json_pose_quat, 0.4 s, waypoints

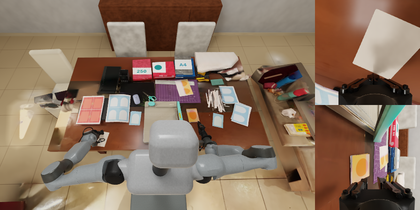R 436 -344 105, 89 11 -44, 43 6 90, 26. L 398 501 9, 51 -6 -86, -22 96 -20, 0. Camera -114 13 1398, 49 0 -87, 0 -100 0
{"right": {"position": [0.436, -0.344, 0.105], "rotation": [0.352, 0.560, 0.636, 0.398], "gripper": 0.026}, "left": {"position": [0.398, 0.501, 0.009], "rotation": [0.259, -0.132, 0.954, -0.067], "gripper": 0.000}}

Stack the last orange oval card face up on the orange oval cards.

{"right": {"position": [0.436, -0.345, 0.105], "rotation": [0.353, 0.560, 0.635, 0.398]}, "left": {"position": [0.339, 0.508, 0.005], "rotation": [0.250, -0.128, 0.957, -0.066]}}
